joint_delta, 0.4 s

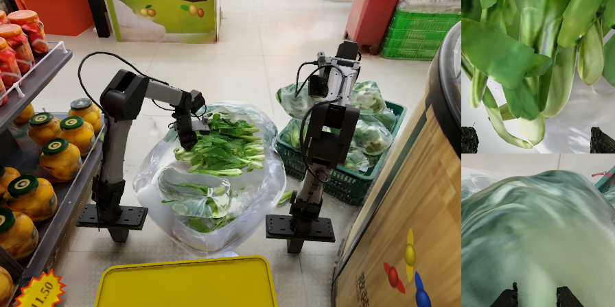R joints -17 77 79 -47 -26 -17, 369 -338 405, 73 22 -64, 21 -97 -10, 19. L joints -29 118 81 -45 -8 35, 370 123 137, 19 5 -98, -88 -44 -19, 65. Camera -532 -103 917, 74 4 -67, 6 -100 1

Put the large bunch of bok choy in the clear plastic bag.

R443496466660572554487 L502507497503463489501
